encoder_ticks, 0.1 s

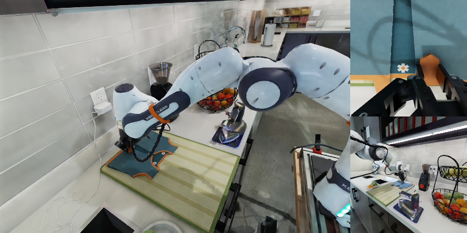R joints 7 62 3 -60 -9 136 16, 827 126 39, 24 -1 -97, 6 100 0, 25. Camera 301 537 603, 43 -72 -54, -88 -47 -7
2131,2749,2085,1362,1950,3592,2233,25

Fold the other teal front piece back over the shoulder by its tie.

2128,2744,2088,1356,1954,3589,2232,60
